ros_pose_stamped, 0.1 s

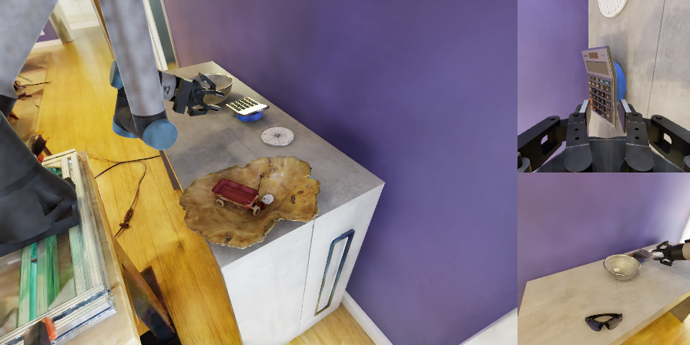R 504 213 90, 86 0 -51, -51 0 -86, 33. Camera 212 -523 443, 38 65 -65, 84 -54 -5
pose: {position: {x: 0.5036, y: 0.2125, z: 0.0898}, orientation: {x: -0.616, y: 0.614, z: -0.350, w: 0.348}}
gripper: {position: 0.0335}

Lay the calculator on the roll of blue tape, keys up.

pose: {position: {x: 0.4877, y: 0.2119, z: 0.1128}, orientation: {x: -0.615, y: 0.614, z: -0.351, w: 0.348}}
gripper: {position: 0.0332}
